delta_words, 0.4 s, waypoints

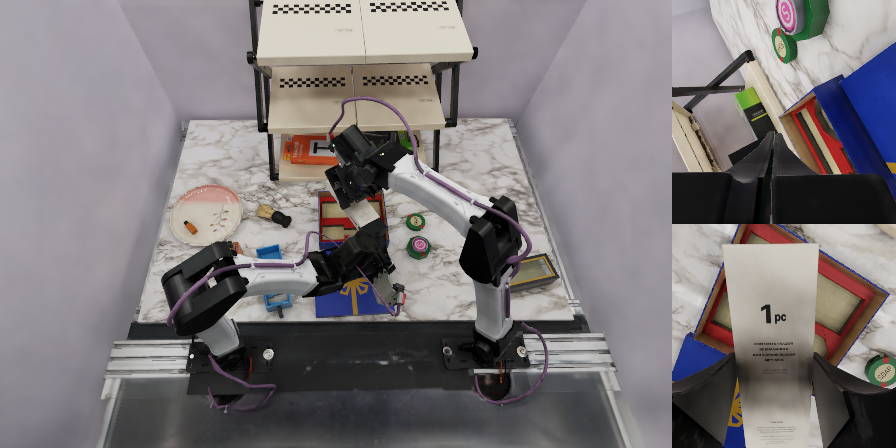R 40 783 537, -26 86 43, 85 -1 52, 55. L 117 817 429, 70 52 49, -45 86 -26, 0. Camera 929, 0 86 51, 100 0 0

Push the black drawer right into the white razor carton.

R right 0 close 13 L left 13 up 11 away 16 tipaway 1 ccw 1 tipright 1
